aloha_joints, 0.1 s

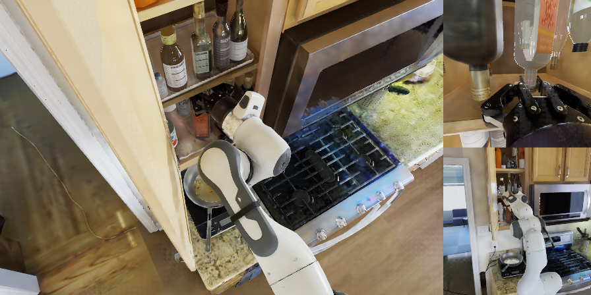R joints 12 17 -4 -72 60 166 -59, 828 117 772, 93 35 -12, -35 94 0, 31. Camera 259 224 1419, 47 -15 -87, -29 -96 1
[0.214, 0.296, -0.074, -1.264, 1.042, 2.892, -1.023, 0.35]

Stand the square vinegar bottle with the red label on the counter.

[0.213, 0.292, -0.074, -1.269, 1.045, 2.886, -1.027, 0.00]
